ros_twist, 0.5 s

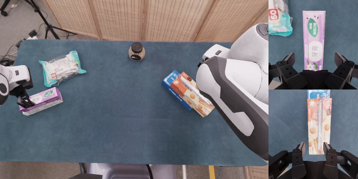R 502 -280 237, 0 0 -100, 73 -68 0, 42. L 432 493 129, -2 0 -100, -87 -49 2, 85. Camera 241 -5 842, 35 3 -94, 9 -100 0

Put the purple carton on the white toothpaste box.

right_twist: {linear: {x: 0.000, y: 0.000, z: 0.000}, angular: {x: 0.00, y: 0.00, z: 0.00}}
right_gripper: {position: 0.042}
left_twist: {linear: {x: -0.032, y: -0.016, z: 0.055}, angular: {x: 0.00, y: 0.00, z: 0.00}}
left_gripper: {position: 0.085}
